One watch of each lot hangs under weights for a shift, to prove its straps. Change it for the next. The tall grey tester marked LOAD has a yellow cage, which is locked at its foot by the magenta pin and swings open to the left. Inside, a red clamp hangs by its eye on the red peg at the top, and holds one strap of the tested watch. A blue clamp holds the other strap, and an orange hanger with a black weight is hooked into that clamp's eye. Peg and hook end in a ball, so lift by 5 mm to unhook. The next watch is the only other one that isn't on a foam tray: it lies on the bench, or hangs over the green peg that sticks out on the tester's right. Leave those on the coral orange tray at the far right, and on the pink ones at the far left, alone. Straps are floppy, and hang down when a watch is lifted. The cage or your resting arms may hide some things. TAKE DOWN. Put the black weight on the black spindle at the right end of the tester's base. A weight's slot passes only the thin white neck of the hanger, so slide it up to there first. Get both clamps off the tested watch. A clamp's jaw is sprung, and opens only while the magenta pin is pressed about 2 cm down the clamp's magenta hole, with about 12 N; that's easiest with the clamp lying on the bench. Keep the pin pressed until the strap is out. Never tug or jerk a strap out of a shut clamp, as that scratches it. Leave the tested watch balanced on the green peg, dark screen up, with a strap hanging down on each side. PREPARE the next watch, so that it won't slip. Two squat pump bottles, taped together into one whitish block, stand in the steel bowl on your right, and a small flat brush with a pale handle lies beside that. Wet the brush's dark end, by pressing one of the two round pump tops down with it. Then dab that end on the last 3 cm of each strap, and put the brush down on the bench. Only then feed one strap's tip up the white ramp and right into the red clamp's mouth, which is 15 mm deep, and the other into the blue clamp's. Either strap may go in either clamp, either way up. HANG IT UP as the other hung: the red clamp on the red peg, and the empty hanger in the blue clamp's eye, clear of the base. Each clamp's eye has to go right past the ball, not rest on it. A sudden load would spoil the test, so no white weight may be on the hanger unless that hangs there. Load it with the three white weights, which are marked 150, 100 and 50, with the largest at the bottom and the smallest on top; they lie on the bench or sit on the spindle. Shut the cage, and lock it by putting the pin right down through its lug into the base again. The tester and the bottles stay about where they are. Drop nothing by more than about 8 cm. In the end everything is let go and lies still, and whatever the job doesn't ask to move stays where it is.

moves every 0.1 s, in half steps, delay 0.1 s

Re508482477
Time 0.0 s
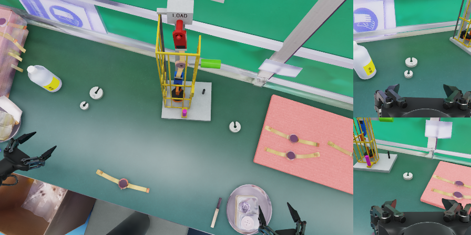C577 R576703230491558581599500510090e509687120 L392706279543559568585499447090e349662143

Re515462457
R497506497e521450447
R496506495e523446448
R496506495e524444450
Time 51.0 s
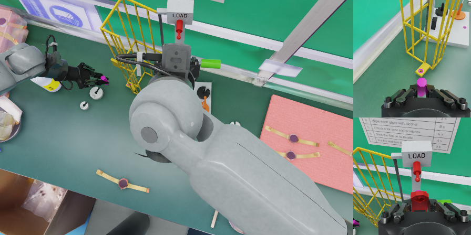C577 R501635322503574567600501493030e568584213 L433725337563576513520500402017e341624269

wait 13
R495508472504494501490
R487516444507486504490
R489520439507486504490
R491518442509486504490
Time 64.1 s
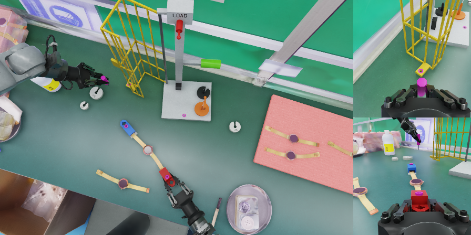C577 R490742252443530576580501560030e580647165 L433725337563576513520500402017e341624269

R498512494e496508486
R500514494498500499500
R498512494
R497506497
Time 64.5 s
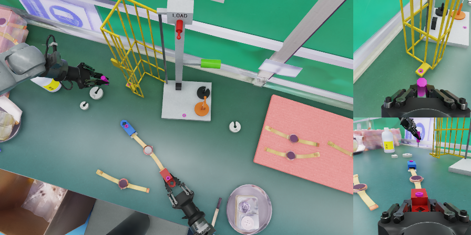C577 R491744251443532576580501559030e580648164 L433725337563576513520500402017e341624269

R498502499
R496500499
R496500499
R496500499
R496500499
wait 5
R500500500498500501526
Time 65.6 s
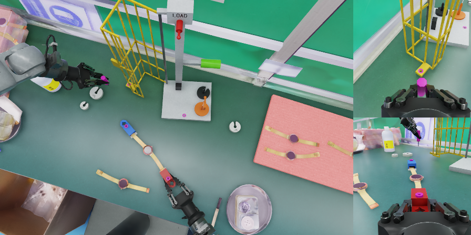C577 R490744251443532576580501559030e580648164 L433725337563576513520500402017e341624269

R500500500498500501526
R502500499500500500519
R502500499500500500505
hold
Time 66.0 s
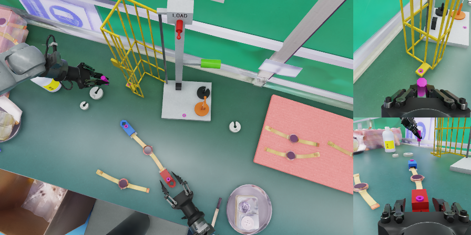C577 R490744250443532576580502560055e580647164 L433725337563576513520500402017e341624269

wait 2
R502476501487500489500
R502452501474498480500
R496432518481488482500
R496444530487480483500
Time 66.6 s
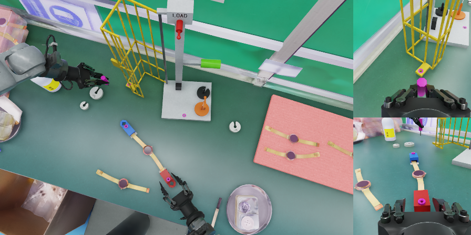C577 R489741249444547569579503562055e582640162 L433725337563576513520500402017e341624269

R499466542493472483500
R492476548497466488500
R498488552499466488500
R494492553499466490500
